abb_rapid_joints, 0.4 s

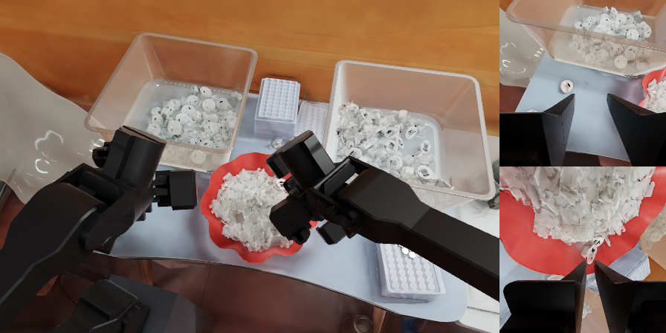R joints 56 111 84 -34 14 -92, 304 58 88, 47 25 -85, 47 74 48, 10. L joints -12 47 41 -52 -21 -25, 219 326 136, 56 25 -79, 34 -94 -6, 40. Camera 27 82 636, 48 13 -87, 26 -97 -1
T_ROB_R: MoveAbsJ [55.9,111.1,84.3,-34.1,13.9,-92.0], vmax, fine, tool0;
T_ROB_R: g_MoveTo 9.7;
T_ROB_L: MoveAbsJ [-12.3,47.1,40.7,-51.7,-21.4,-25.1], vmax, fine, tool0;
T_ROB_L: g_MoveTo 39.7;

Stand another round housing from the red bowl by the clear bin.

T_ROB_R: MoveAbsJ [55.8,111.2,83.4,-33.2,14.6,-92.6], vmax, fine, tool0;
T_ROB_R: g_MoveTo 10.4;
T_ROB_L: g_MoveTo 40.4;
